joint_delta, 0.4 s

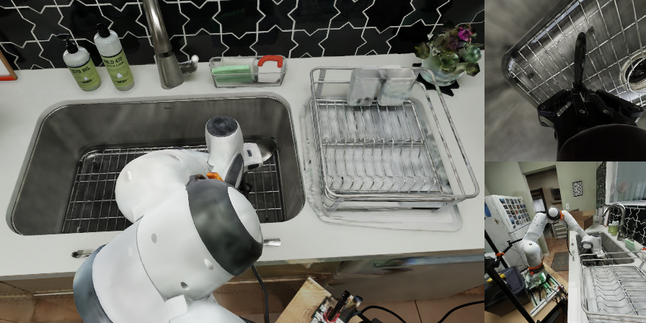R joints 2 42 -35 -117 41 149 17, 470 -343 67, -1 -5 -100, 98 17 -1, 15. Camera 134 -13 995, 35 -39 -85, -75 -66 -1

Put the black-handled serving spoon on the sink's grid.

R480516525518510489484485
